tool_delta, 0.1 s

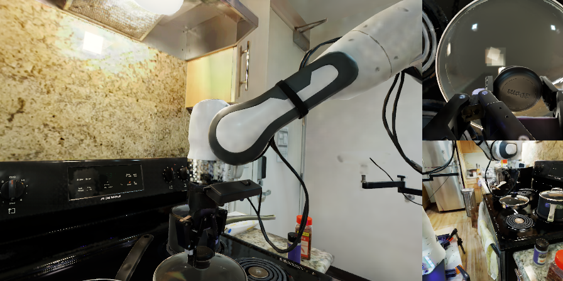R -9 254 483, 0 100 0, -68 0 -73, 56. Camera 349, 0 -1 100, 100 -5 0

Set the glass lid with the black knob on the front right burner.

R504500491500500500459
